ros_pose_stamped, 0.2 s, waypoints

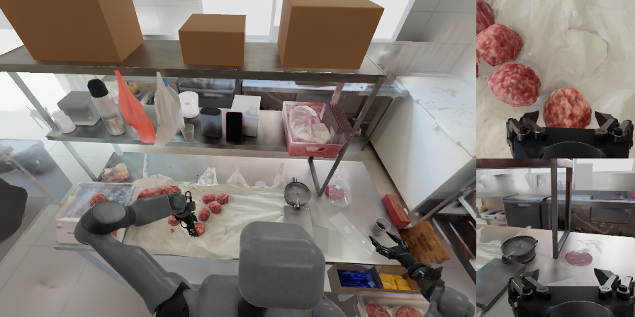R 337 -588 225, 90 24 -35, 26 -97 0, 88. L 418 274 28, 7 -25 -97, -97 -26 0, 89. Camera -116 35 1145, 70 2 -72, 5 -100 1
right_pose: {position: {x: 0.3368, y: -0.5880, z: 0.2247}, orientation: {x: -0.814, y: -0.109, z: -0.566, w: 0.074}}
right_gripper: {position: 0.0884}
left_pose: {position: {x: 0.4184, y: 0.2740, z: 0.0285}, orientation: {x: 0.786, y: -0.605, z: 0.102, w: 0.078}}
left_gripper: {position: 0.0894}

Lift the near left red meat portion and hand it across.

right_pose: {position: {x: 0.3367, y: -0.5877, z: 0.2245}, orientation: {x: -0.814, y: -0.109, z: -0.565, w: 0.073}}
right_gripper: {position: 0.0894}
left_pose: {position: {x: 0.4193, y: 0.2718, z: 0.0246}, orientation: {x: 0.785, y: -0.606, z: 0.103, w: 0.077}}
